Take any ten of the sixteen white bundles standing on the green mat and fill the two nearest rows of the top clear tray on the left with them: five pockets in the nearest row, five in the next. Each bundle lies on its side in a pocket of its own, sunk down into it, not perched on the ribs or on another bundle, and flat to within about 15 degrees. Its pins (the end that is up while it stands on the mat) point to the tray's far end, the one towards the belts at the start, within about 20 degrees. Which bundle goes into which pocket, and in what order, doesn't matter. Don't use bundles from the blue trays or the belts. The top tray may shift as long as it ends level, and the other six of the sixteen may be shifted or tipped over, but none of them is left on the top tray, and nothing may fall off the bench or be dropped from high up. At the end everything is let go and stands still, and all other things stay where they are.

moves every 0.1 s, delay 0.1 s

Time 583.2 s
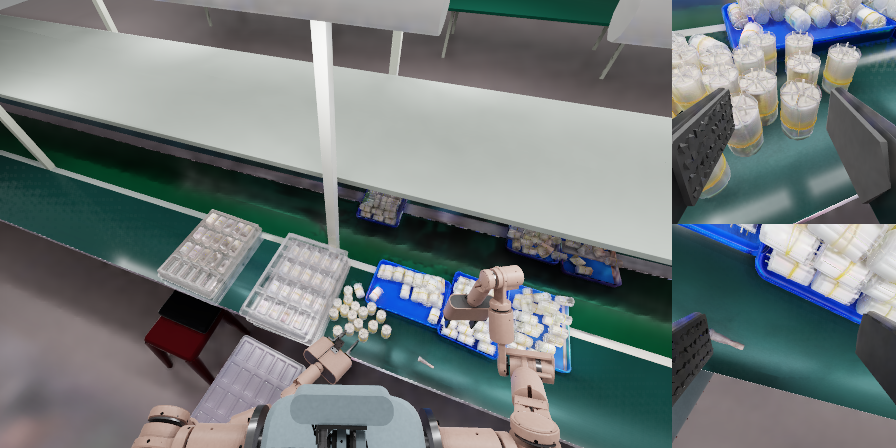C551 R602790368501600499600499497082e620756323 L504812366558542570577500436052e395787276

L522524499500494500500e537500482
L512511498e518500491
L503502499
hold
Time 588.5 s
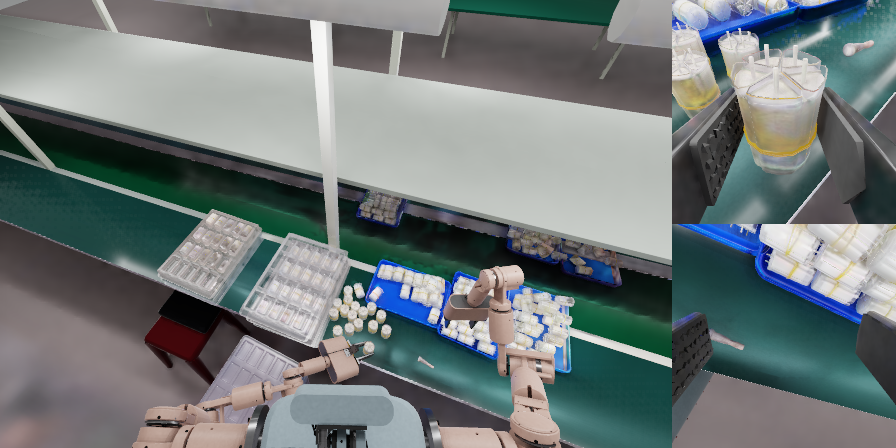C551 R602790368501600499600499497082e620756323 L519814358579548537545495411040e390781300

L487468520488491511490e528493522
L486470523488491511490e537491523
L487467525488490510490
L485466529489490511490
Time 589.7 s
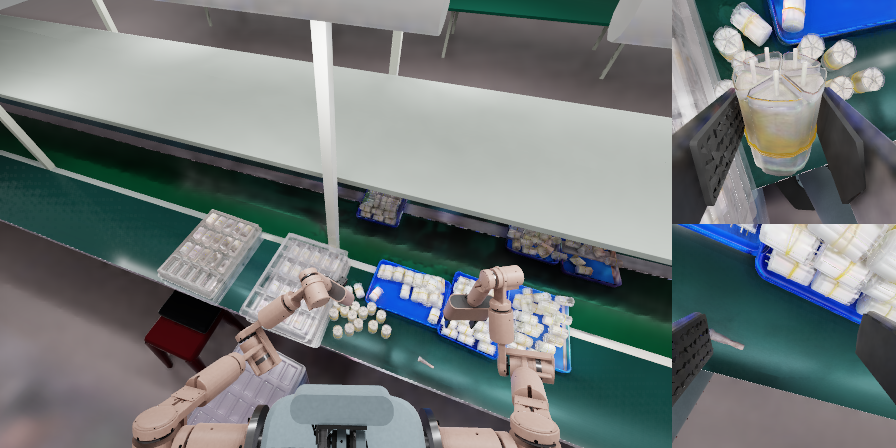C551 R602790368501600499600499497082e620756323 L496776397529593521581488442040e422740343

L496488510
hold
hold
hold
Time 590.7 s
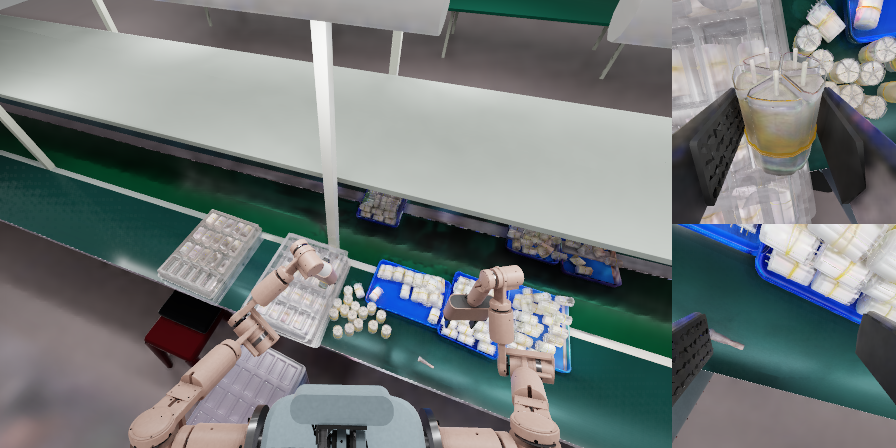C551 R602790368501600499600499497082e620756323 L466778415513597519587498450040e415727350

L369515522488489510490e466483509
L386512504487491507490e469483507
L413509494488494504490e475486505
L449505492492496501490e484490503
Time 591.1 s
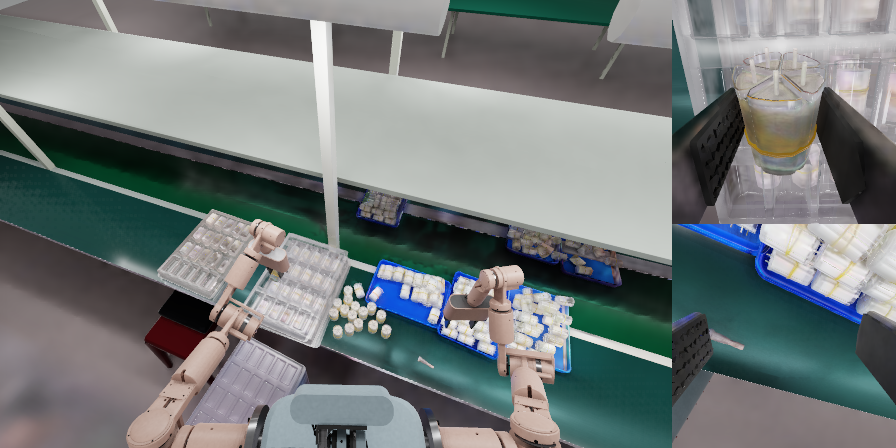C551 R602790368501600499600499497082e620756323 L419784421500600503592502461040e404722353

L480501496497498500490e493496501
L496500499
hold
hold
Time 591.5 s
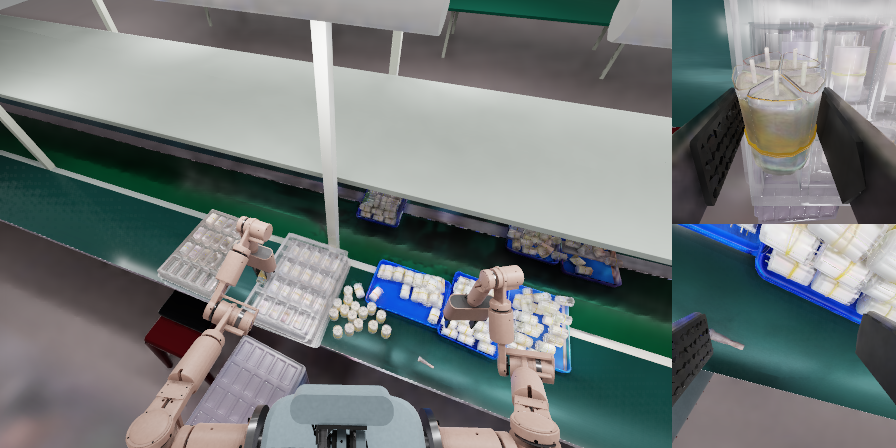C551 R602790368501600499600499497082e620756323 L414784420500600500593500462040e401721354

hold
L499506501
L499512501
L499514501
L499514501
L500514501
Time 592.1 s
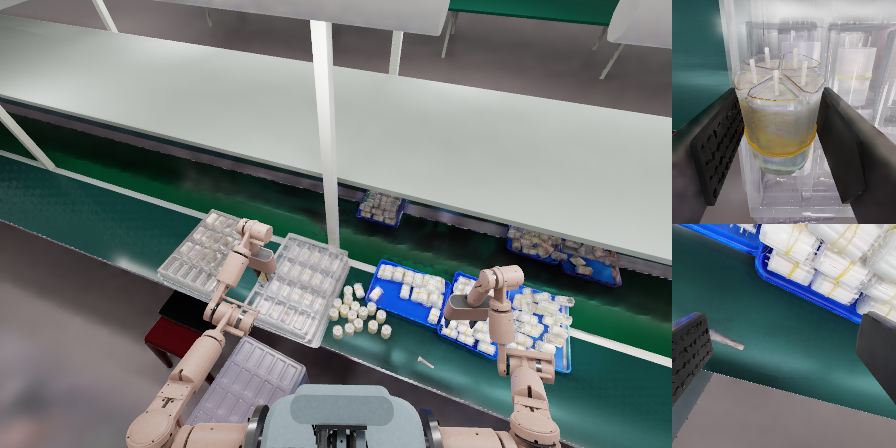C551 R602790368501600499600499497082e620756323 L414789420500600500593500462040e401722353

L500515500
L500515500
L500514500
L499508500500500500514
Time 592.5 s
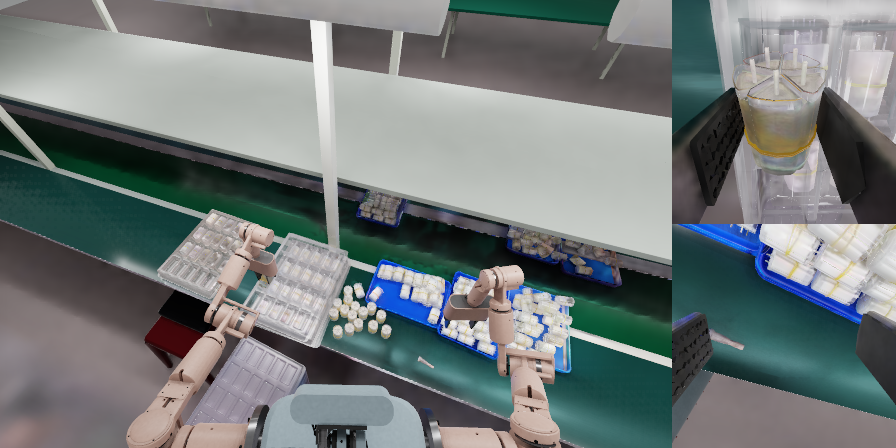C551 R602790368501600499600499497082e620756323 L414794420500600500593500462040e401724353

L500503499500500500513e495501500
L500500500500500500506
hold
hold
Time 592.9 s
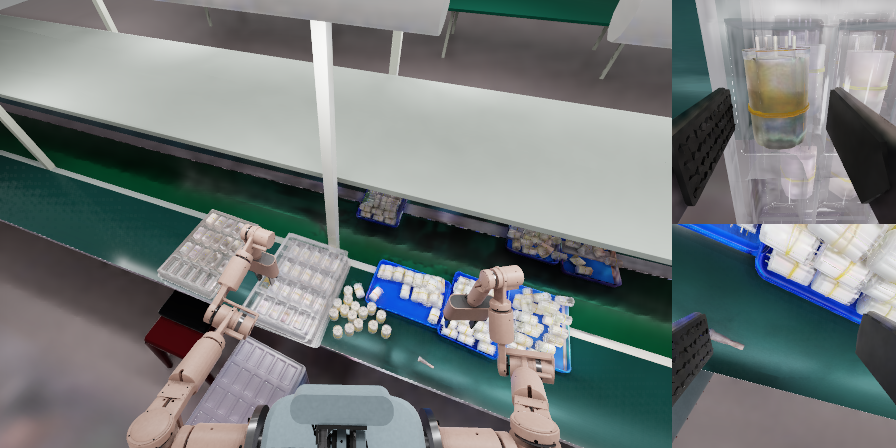C551 R602790368501600499600499497082e620756323 L415795420500600500592500461052e400724353

hold
L503486499502501499500
L507471498504502497500
L518469497509505493500
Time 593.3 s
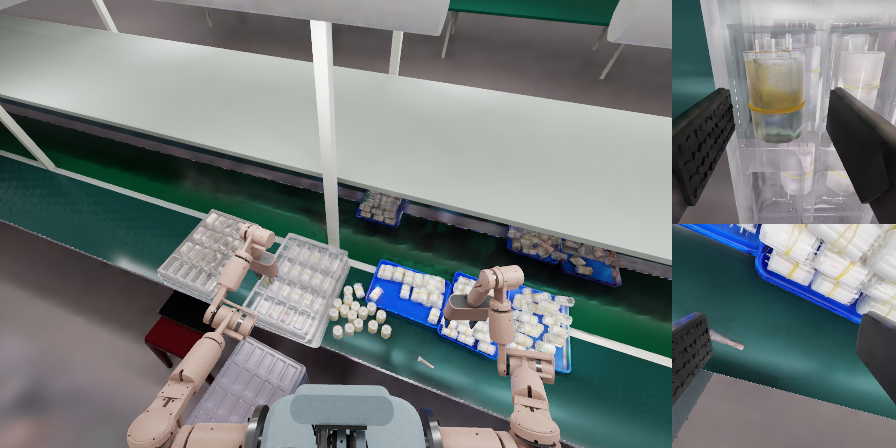C551 R602790368501600499600499497082e620756323 L416789420502600503592499460052e400727352

L529474496512508491500
L519488495507505494500
L506498497
hold
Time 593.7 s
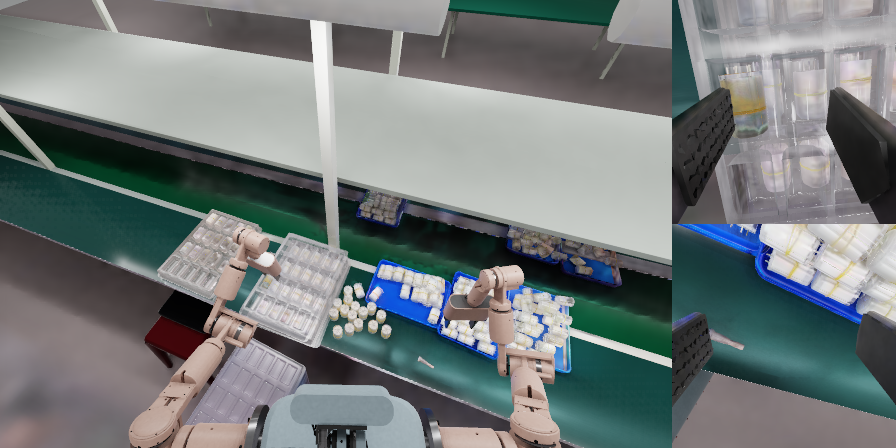C551 R602790368501600499600499497082e620756323 L424782419511599513589496454052e398734349

hold
hold
L512504503503502500500e503505498
L546511508510507498500e510519491
L591517504517515493500e519534483
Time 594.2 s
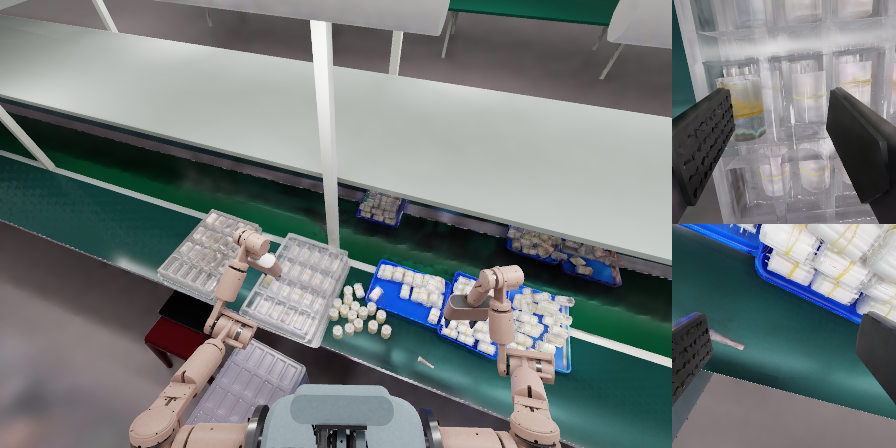C551 R602790368501600499600499497082e620756323 L430784421512597519587499451052e400739346

L632515487519521487500e526544474
L649506463518523481500e528544470
L636494447514521480500e525538470
L590492454507514485500e517524479
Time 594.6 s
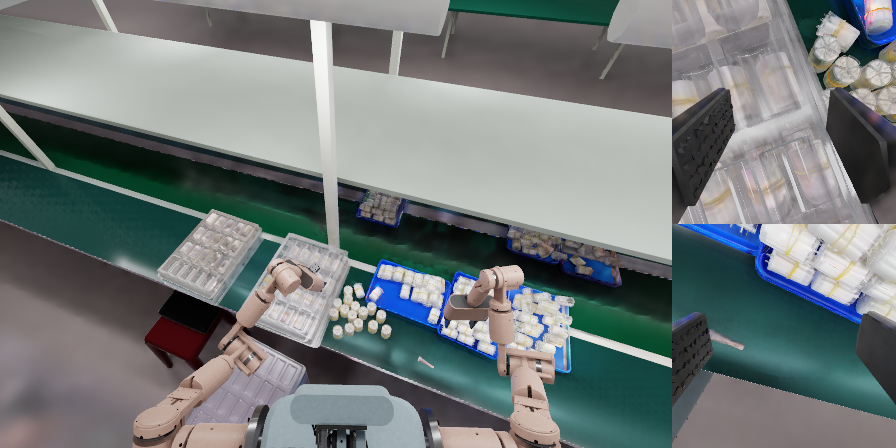C551 R602790368501600499600499497082e620756323 L485786408543583534568495427052e408752338

L538496478502506493500e508510491
L507500495
hold
hold
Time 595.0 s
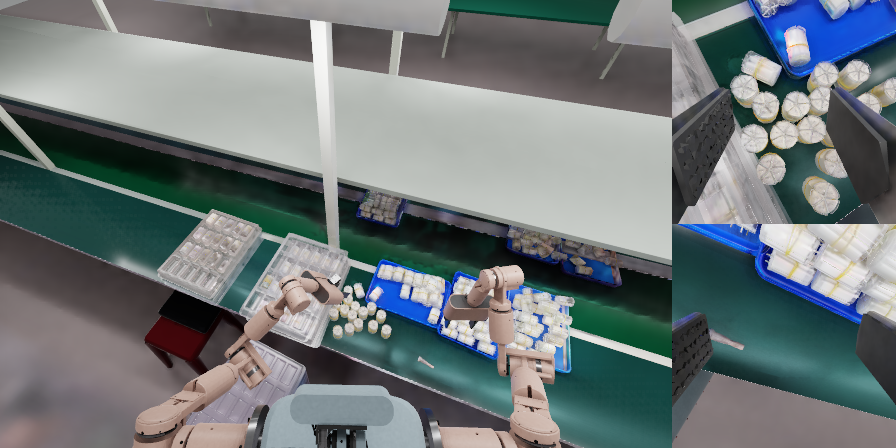C551 R602790368501600499600499497082e620756323 L495784402550580533563492423052e411757333

hold
L502503501501500500500e500502498
L506513502503498500500e500509492
L512526501505496499500e499518483
L519536496508496497500e498526474
L527541487510497496500e497531466
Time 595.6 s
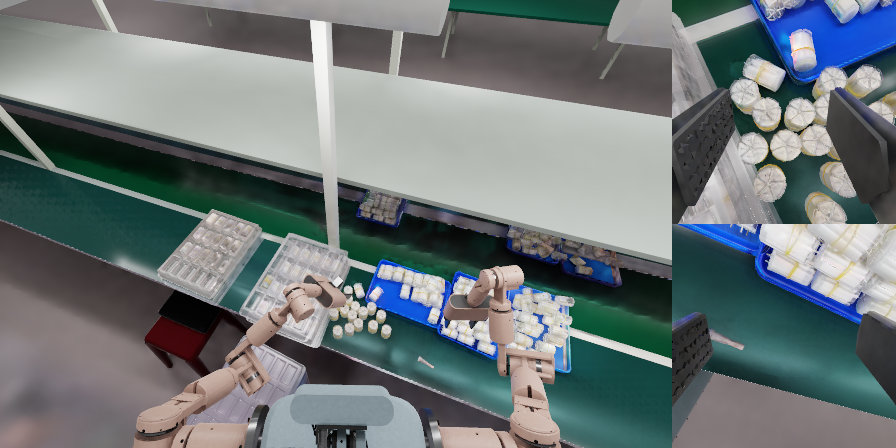C551 R602790368501600499600499497082e620756323 L500792403551575542567496426052e411763327

L535540475511500495500e498532460
L544535461511504493500e499531457
L550527448511507491500e498529455
L551519439509509490500e498524456
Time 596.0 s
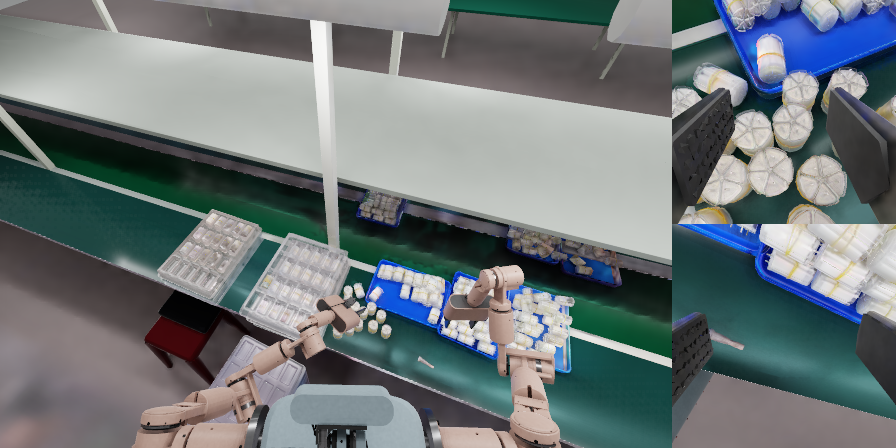C551 R602790368501600499600499497082e620756323 L517805390560561552565501424052e410774312

L547512437507510490500e499519461
L537506445505509492500e499514469
L522503464503506495500e500508481
L509501485e500503492
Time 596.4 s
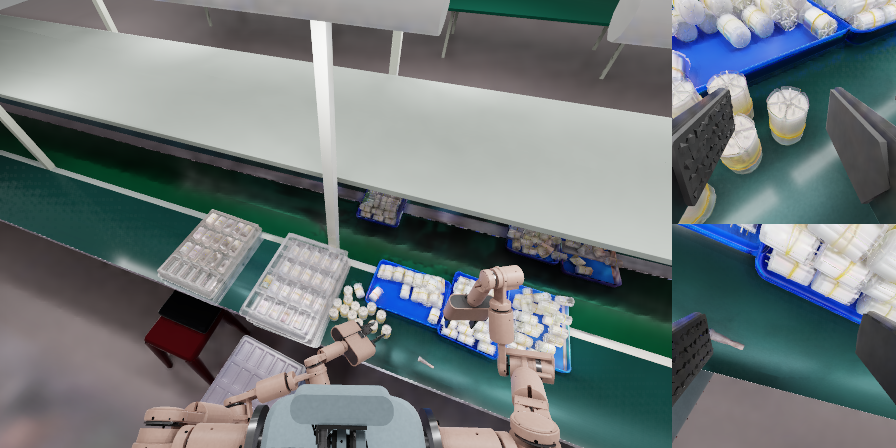C551 R602790368501600499600499497082e620756323 L532807368573549548555500417052e409781300

L502501497
hold
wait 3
L502505501
L504511502
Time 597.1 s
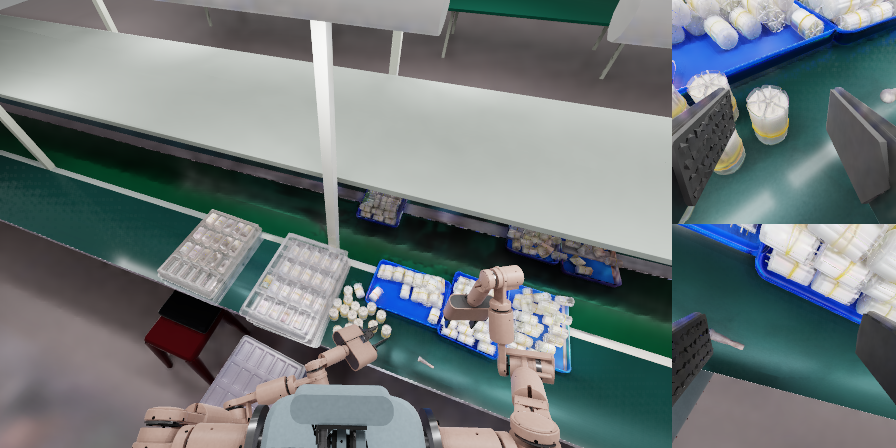C551 R602790368501600499600499497082e620756323 L532809368573550548555500416052e410781297

L504514503e513503484
L504513503e516504481
L505513501
L503509501
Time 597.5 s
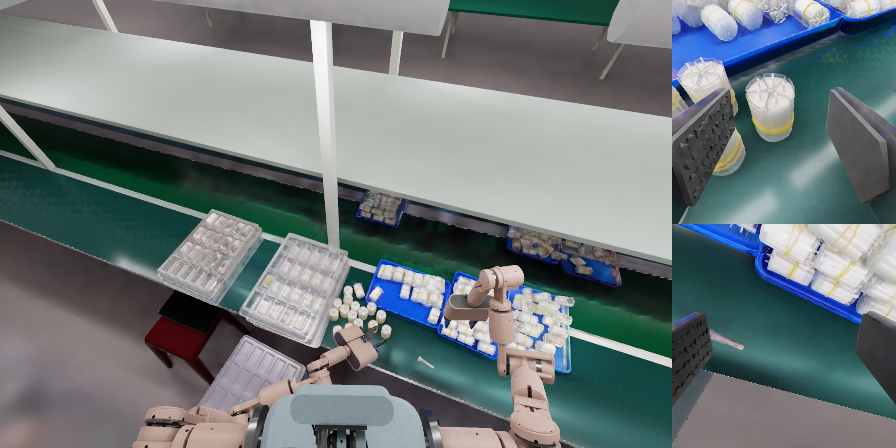C551 R602790368501600499600499497082e620756323 L533815369572550548555500416052e413782293

L503509501
L504512502e510500493
L505514503e512500492
L505513502
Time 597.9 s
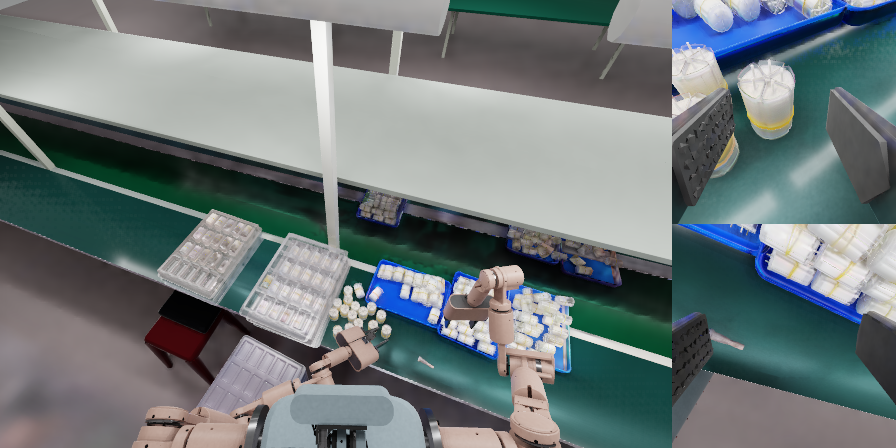C551 R602790368501600499600499497082e620756323 L535819370572550548555501416052e416782292

L505513503
L503509502
L502504506
L503502511
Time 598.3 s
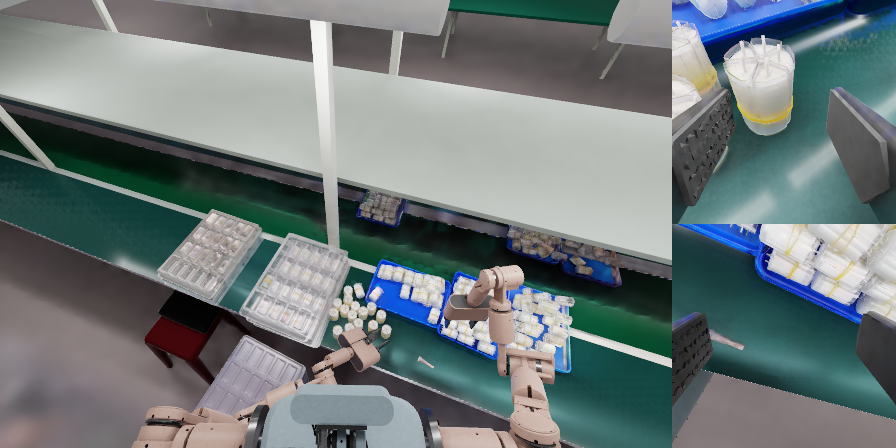C551 R602790368501600499600499497082e620756323 L536823371572550548555500416052e418782292

L503501515
L502500510
L505499508
L510500508
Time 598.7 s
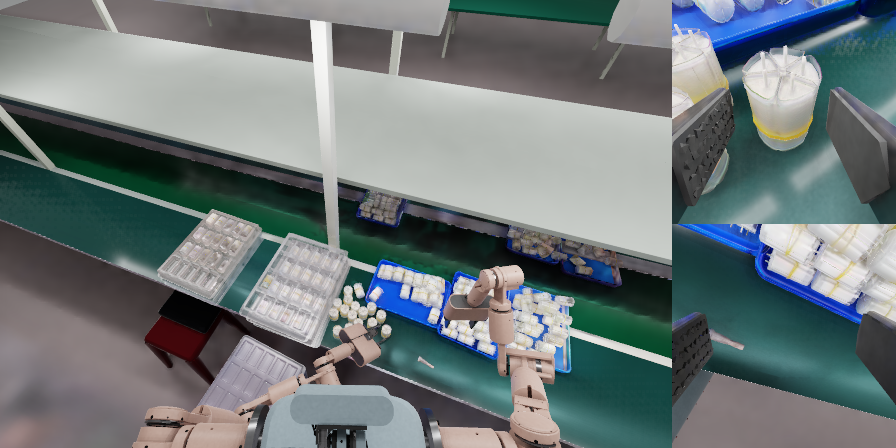C551 R602790368501600499600499497082e620756323 L537824375572550548555501416052e420780295

L510499507
L506498503500500500478
L502499501500500500478
L500500500500500500490
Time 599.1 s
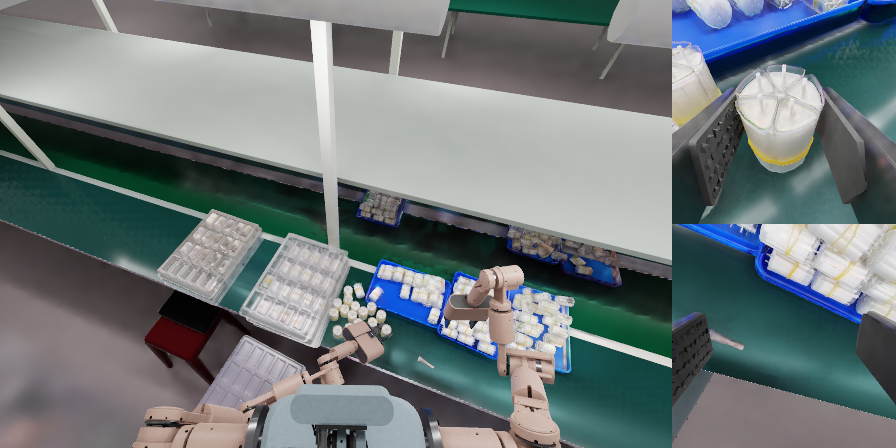C551 R602790368501600499600499497082e620756323 L540823377572550548555500416039e423779296

L500500500500500500491
L500500500500500500491
L500500500500500500491
L497485499496498503490
L493471496493496506490
L492461495490496507490
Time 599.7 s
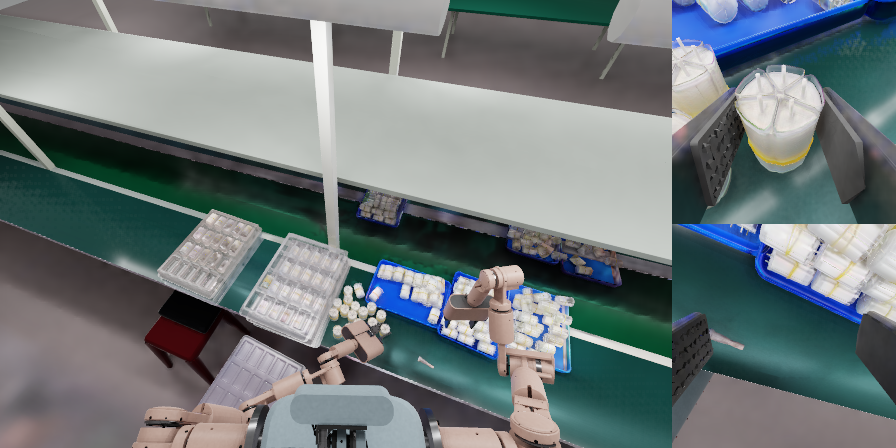C551 R602790368501600499600499497082e620756323 L538818377568556547558499418039e424777299

L490460495487495509490
L489459496487494510490
L489458496487494510490
L488460497487494510490
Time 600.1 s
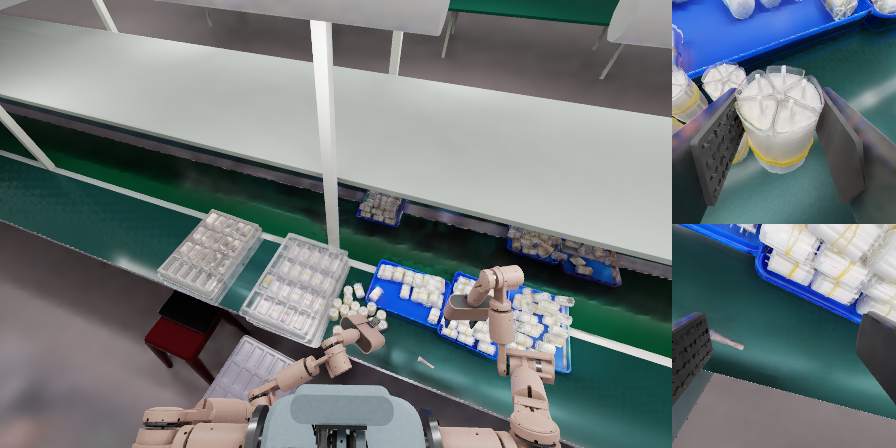C551 R602790368501600499600499497082e620756323 L533804374555574540566491425039e430769310

L484461500489495511490
L482463500489495511490
L481464500488495511490
L479466500488495512490
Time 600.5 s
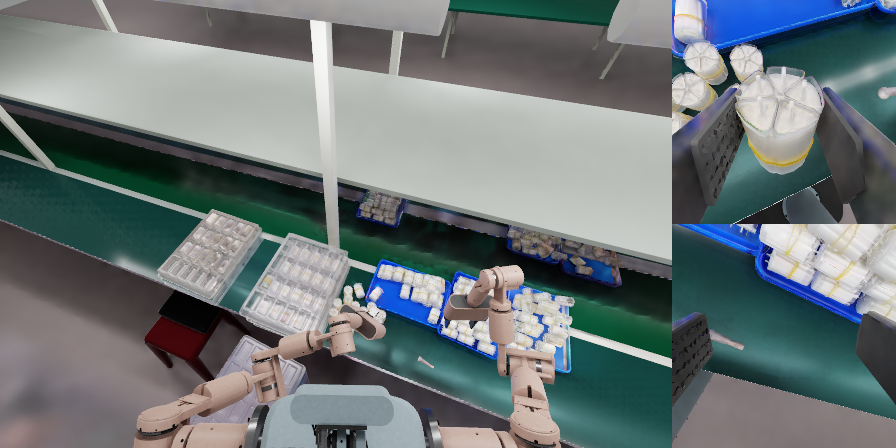C551 R602790368501600499600499497082e620756323 L526790372539588528574488433039e433748332

L478467500488495512490
L476468501488495511490
L475469501488494511490
L474471500488494511490
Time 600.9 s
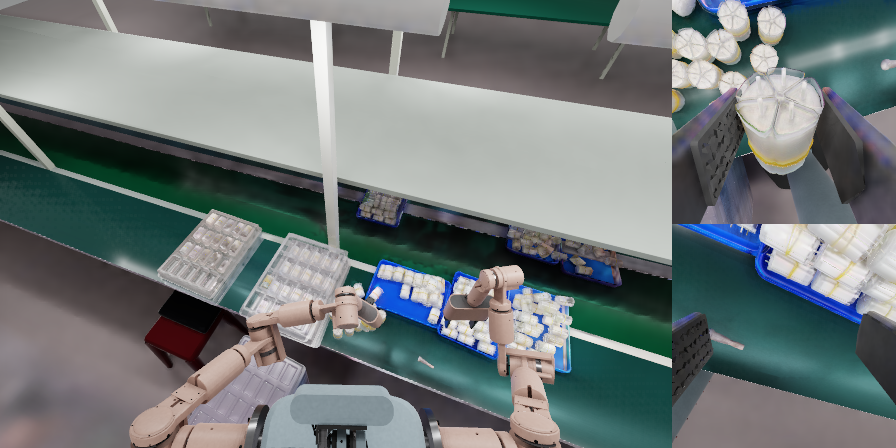C551 R602790368501600499600499497082e620756323 L516779371522597512581489442039e433722346

L472472500488494511490
L484483501493496506490
L496493502
hold
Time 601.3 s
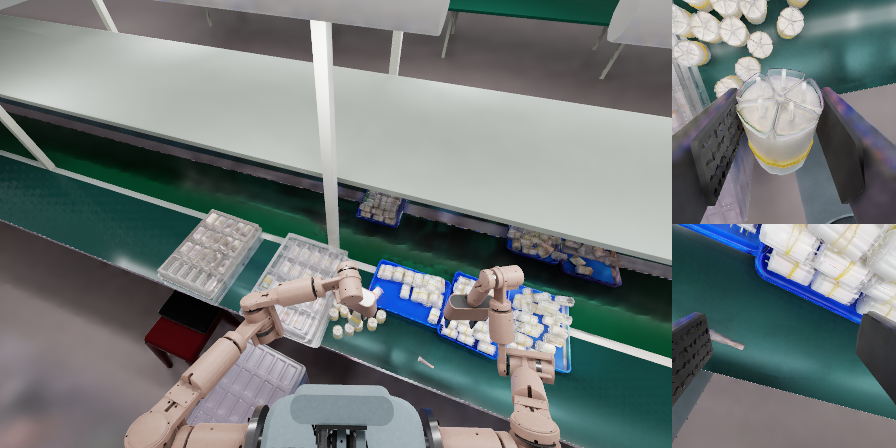C551 R602790368501600499600499497082e620756323 L509772371512599503585491448039e433705350

hold
hold
L466510513496497505490e488505504
L391530529484491516490e462515511
L335540524473486523490e441523514
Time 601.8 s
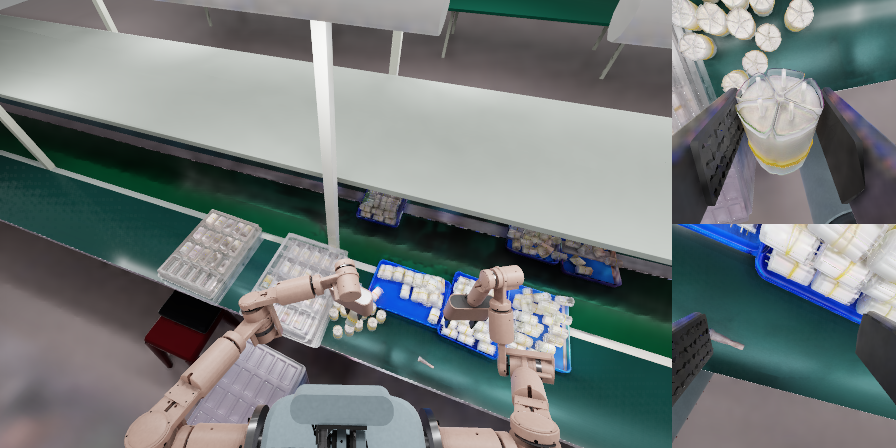C551 R602790368501600499600499497082e620756323 L491776377502600494587496451039e428707352

L392524508482489514490e460515508
L435512497488493507490e473510504
L468505496493497503490e487505502
L485503499497497501490
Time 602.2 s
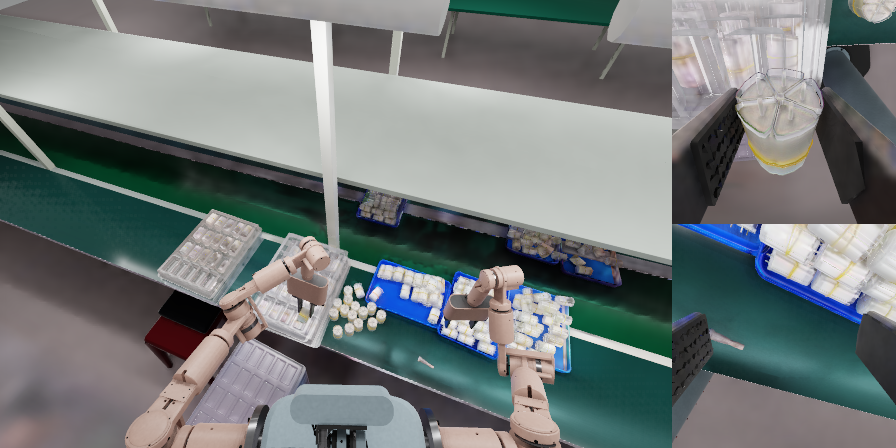C551 R602790368501600499600499497082e620756323 L455784379488595473593501462039e416712355

hold
hold
hold
hold
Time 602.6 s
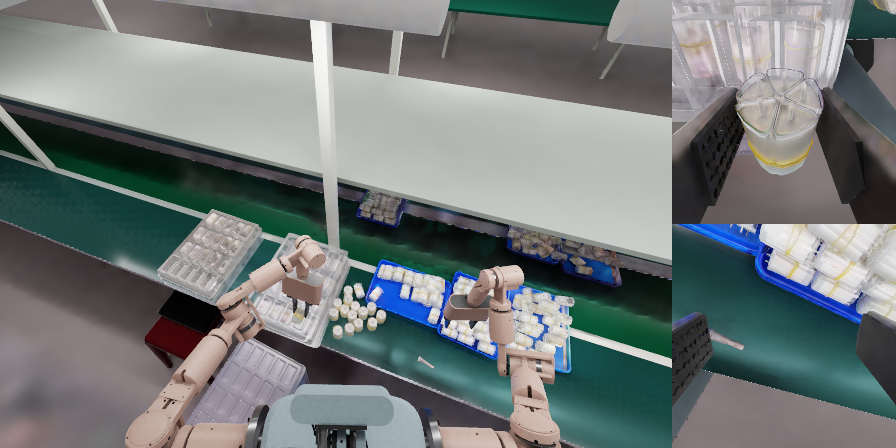C551 R602790368501600499600499497082e620756323 L455784379488595473592500462039e414712355

L501506501
L502511501
L502514500
L501512500e509518494
L501512500e510520494
